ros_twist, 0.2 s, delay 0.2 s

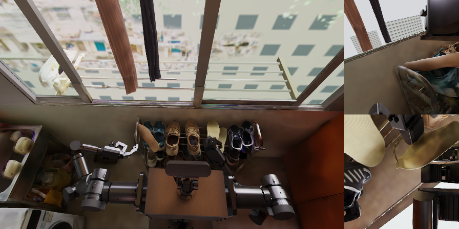R 422 -218 121, 89 -20 -40, -44 -20 -88, 18, tips -64 -77 128, -69 -115 136, -33 -103 109, -5 -90 64. L 364 428 184, 92 2 -38, 3 -100 3, 129, tips -62 47 147, -95 192 126, -74 219 119, -11 105 32. Camera -141 36 1354, 54 4 -84, 4 -100 -2

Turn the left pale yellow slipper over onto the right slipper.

right_twist: {linear: {x: -0.011, y: -0.018, z: 0.009}, angular: {x: -0.73, y: 0.00, z: 0.03}}
right_gripper: {position: 0.015}
right_thumb: {thumb_x: 0.000, thumb_y: 0.000, thumb_z: 0.000}
right_index: {index_x: 0.000, index_y: 0.000, index_z: 0.000}
right_middle: {middle_x: -0.001, middle_y: -0.004, middle_z: 0.005}
right_ring: {ring_x: 0.000, ring_y: 0.000, ring_z: 0.000}
left_twist: {linear: {x: 0.000, y: 0.000, z: 0.000}, angular: {x: 0.00, y: 0.00, z: 0.00}}
left_gripper: {position: 0.129}
left_thumb: {thumb_x: 0.000, thumb_y: 0.000, thumb_z: 0.000}
left_index: {index_x: 0.000, index_y: 0.000, index_z: 0.000}
left_middle: {middle_x: 0.000, middle_y: 0.000, middle_z: 0.000}
left_ring: {ring_x: 0.000, ring_y: 0.000, ring_z: 0.000}
